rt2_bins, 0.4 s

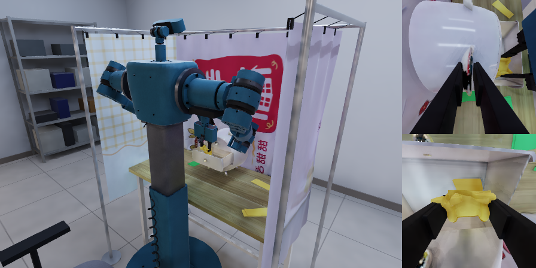R 353 47 174, 14 8 -99, 0 100 8, 49. L 462 73 266, 0 -53 -85, -100 -1 1, 12. Camera -692 -782 750, 72 60 -34, 64 -77 0

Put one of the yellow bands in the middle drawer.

0 126 128 117 123 130 128 102 128 128 128 128 128 128 230
